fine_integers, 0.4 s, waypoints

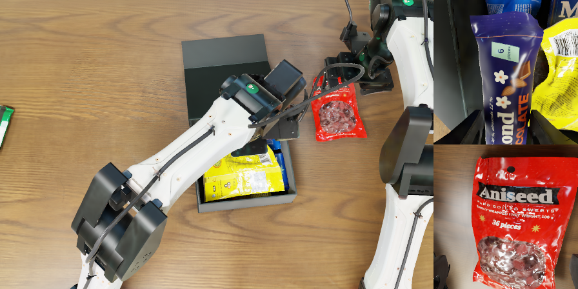R 458 -250 73, -3 20 -98, 6 -98 -21, 89. L 340 -24 114, 25 4 -97, -96 -12 -25, 35. Camera 32 27 901, 34 0 -94, 0 -100 0
45751,-25021,7325,-29322,-984,403,8948,34003,-2378,11350,-22005,19481,-2373,3509

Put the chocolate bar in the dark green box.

44205,-25313,3872,-28952,-829,364,9000,34057,-2202,7135,-22017,19471,-2370,3382
